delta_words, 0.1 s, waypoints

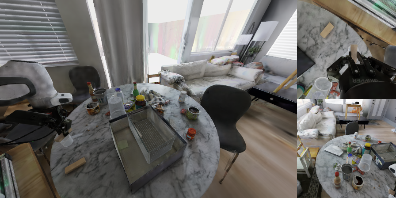R -433 426 294, -1 99 -15, -99 1 14, 25. Camera 504, 1 58 82, 100 -1 0

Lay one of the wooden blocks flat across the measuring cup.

R down 10 near 5 cw 1 tipleft 1 close 24
